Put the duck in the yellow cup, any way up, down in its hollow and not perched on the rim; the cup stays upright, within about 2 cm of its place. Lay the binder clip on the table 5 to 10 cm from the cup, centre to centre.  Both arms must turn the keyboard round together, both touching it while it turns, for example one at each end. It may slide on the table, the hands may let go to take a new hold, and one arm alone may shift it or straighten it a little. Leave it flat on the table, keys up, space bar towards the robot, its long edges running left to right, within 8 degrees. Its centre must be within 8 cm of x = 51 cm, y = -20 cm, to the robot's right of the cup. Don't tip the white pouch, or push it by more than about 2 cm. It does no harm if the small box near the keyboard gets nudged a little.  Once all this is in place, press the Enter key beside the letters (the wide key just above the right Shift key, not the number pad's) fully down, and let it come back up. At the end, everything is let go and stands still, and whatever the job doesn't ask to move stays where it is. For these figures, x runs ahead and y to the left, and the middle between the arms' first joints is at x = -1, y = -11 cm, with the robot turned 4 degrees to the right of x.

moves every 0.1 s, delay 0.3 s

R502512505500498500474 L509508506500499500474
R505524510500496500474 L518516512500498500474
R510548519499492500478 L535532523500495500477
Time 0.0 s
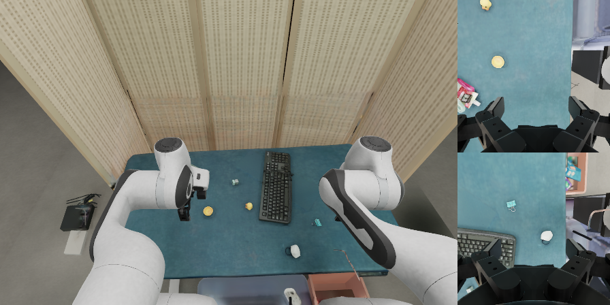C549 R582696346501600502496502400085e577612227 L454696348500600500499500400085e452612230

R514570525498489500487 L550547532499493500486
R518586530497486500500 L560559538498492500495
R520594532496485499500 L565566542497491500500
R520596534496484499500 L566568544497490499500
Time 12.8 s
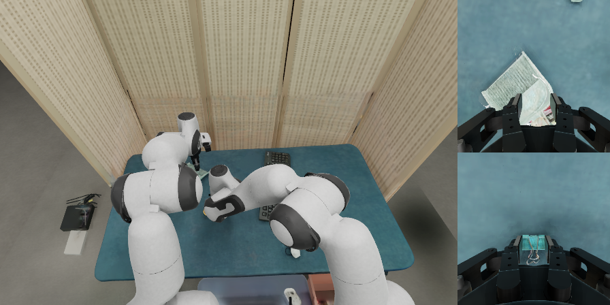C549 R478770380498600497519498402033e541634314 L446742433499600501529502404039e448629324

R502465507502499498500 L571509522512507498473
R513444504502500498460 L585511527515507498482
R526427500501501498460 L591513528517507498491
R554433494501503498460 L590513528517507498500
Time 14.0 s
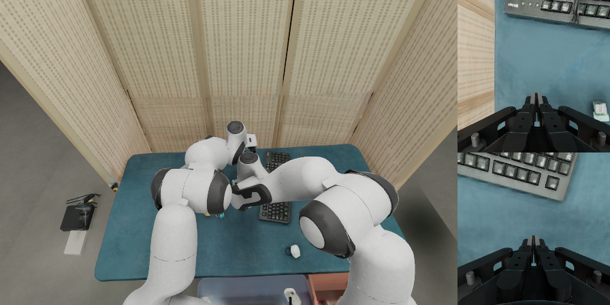C549 R512755384500600500508500400001e557619305 L506748453508593535508534406002e468641332

R592485476501504503499 L542539525516504498499
R588490477501504503499 L522538518512503499499
R583496478501504503499 L510532514508501499499
R560510481501503503499 L505516511506500499499
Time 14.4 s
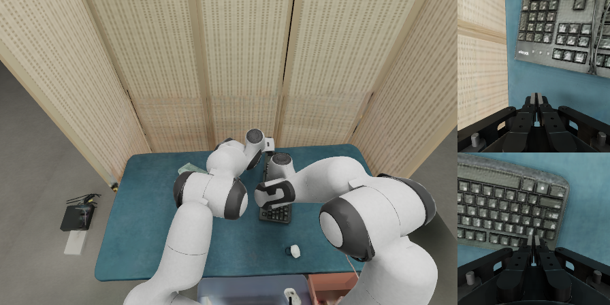C549 R541754382499600499501499400001e566614300 L528754460512587547502547412002e478653336

R538523484501502503499 L505502510505499499499
R516525487 L506494508504499499499
R503525490 L507492505504499499499
R498516493500497502499 L506494503503499499499
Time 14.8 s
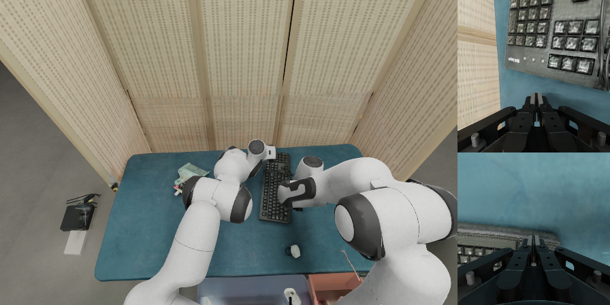C549 R565756380497600500494500400001e573612298 L531765463513585551499552414002e482662338

R498507496501497502499 L506496501
R499499497501497502499 L505497501
R500495498 L503498501
R501494498
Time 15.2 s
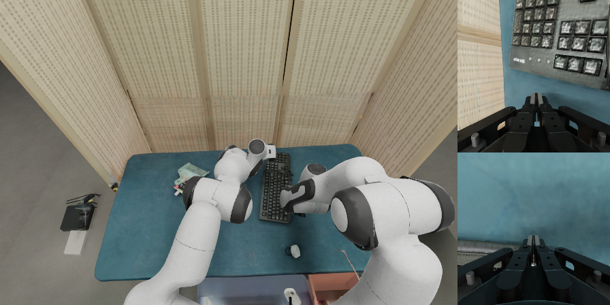C549 R568764377497600500493500400001e573615303 L531764464513584553500553415002e482663339

R501494498
R501494497
R500494497
R500494497
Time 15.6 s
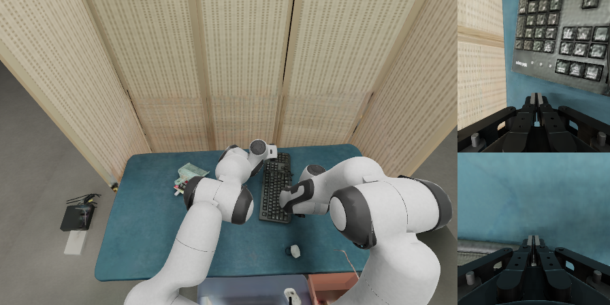C549 R567765378496600500494500400001e573615303 L532763464513583554501554416002e482663338

R499496496
R499497495
R500499496
R500500497
